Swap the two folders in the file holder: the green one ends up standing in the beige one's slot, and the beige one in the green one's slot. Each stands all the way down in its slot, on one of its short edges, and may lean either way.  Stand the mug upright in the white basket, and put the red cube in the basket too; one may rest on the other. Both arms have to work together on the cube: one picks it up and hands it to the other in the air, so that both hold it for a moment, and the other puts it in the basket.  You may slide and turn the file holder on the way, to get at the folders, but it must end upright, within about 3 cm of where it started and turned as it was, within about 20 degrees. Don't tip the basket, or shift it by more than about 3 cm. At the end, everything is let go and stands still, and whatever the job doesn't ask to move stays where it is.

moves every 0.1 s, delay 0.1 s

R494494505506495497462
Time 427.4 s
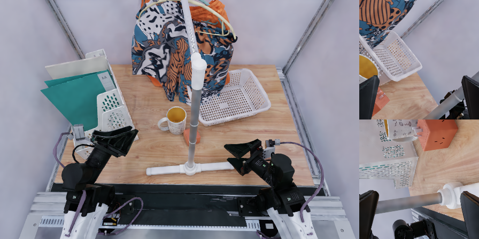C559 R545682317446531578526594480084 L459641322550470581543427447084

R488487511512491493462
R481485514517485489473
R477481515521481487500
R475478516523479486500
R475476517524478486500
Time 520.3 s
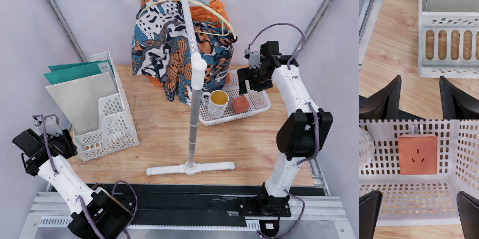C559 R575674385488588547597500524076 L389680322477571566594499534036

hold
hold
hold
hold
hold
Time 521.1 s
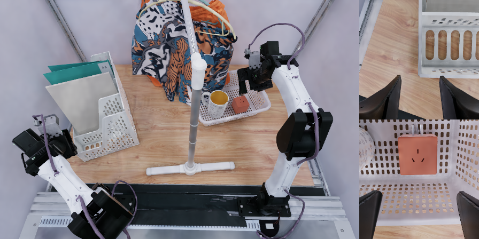C559 R575674385488588547597500524076 L389680322477571566594499534036

done
